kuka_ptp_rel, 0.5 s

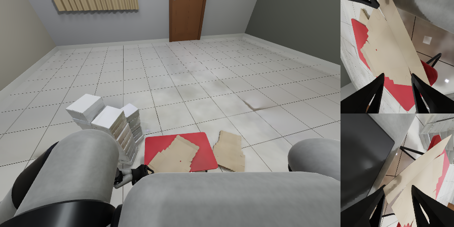R joints 20 35 -57 -86 -82 15 -3, 217 20 35, 46 49 -74, 61 43 66, 43. L joints 9 58 -36 -94 -92 -27 8, 298 174 99, 26 -61 -74, -24 70 -67, 45. Torso joints 320. Base. Camera 63 60 835, 70 -1 -71, -1 -100 0

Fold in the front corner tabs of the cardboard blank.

R: PTP_REL {A1 -1.12, A2 2.86, A3 -0.93, A4 -5.39, A5 0.72, A6 0.70, A7 -2.42}
R: GRIP(38.1)
L: PTP_REL {A1 1.95, A2 0.00, A3 2.79, A4 -1.16, A5 -0.76, A6 -1.32, A7 -0.52}
L: GRIP(45.5)
